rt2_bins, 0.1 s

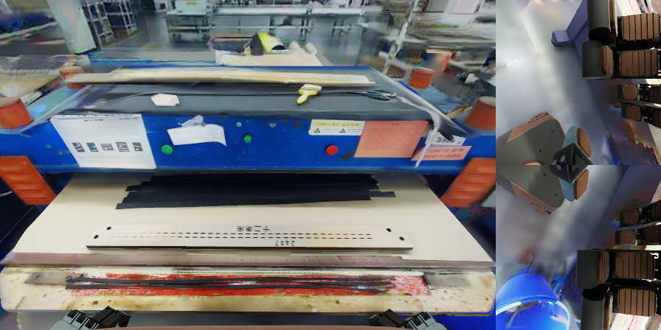R 219 -354 -42, 9 0 -100, -100 2 -9, 59, tips -75 -67 113, -88 -140 119, -61 -144 116, -14 -81 61, 6 -92 53. L 228 342 -40, 9 0 -100, 100 -2 9, 58, tips -75 72 110, -85 144 115, -57 147 113, -12 83 62, 8 92 53. Base. Camera 53 0 678, 77 -1 -63, 0 -100 0

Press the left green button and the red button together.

0 133 128 128 128 128 128 145 128 128 128 128 128 128 128 129 128 128 128 128 128 128 128 133 128 128 128 128 128 147 128 128 128 128 128 128 128 128 128 128 128 128 128 128 128 128 128 128
